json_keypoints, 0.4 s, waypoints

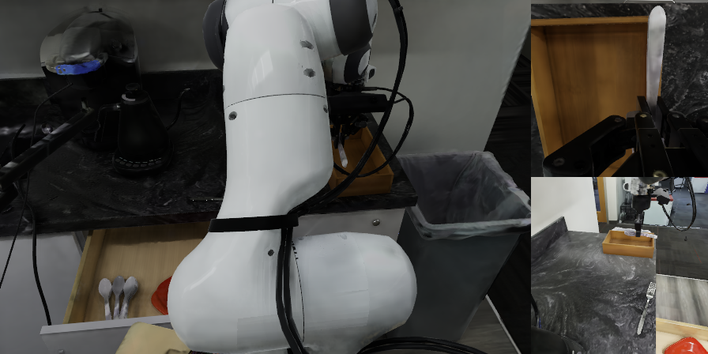R 689 14 321, 1 0 -100, -34 94 0, 11. Camera -283 -45 976, 75 20 -63, 26 -97 0
{"arm": {"points": [688.6, 14.2, 441.2, 694.7, -0.1, 321.2, 684.3, 28.9, 321.2]}}

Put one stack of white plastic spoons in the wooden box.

{"arm": {"points": [767.0, -29.9, 414.0, 770.6, -39.9, 294.1, 763.1, -21.1, 294.0]}}
